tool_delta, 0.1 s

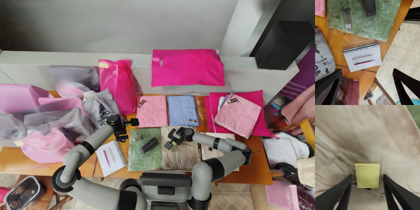R 119 1182 434, -1 100 0, -76 -1 65, 52. L -211 957 388, 4 99 -13, 30 -13 -95, 87. Camera 1246, -1 85 53, 100 1 0

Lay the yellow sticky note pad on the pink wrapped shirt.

R501500505500500499460 L500500500500500500501
